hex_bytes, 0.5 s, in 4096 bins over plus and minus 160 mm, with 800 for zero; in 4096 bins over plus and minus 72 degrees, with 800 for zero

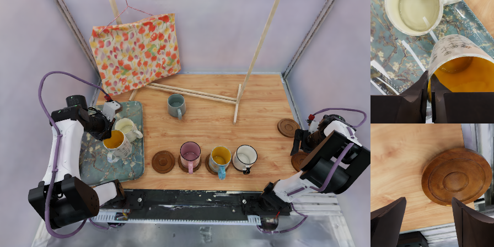R 504 797 305, 5 99 16, 94 1 -35, 64. L -329 685 358, 24 88 40, 80 6 -60, 6. Camera 856, -1 86 51, 100 2 0

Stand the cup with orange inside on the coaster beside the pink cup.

800800800800800800476A2BDE19438237F17D2FFF
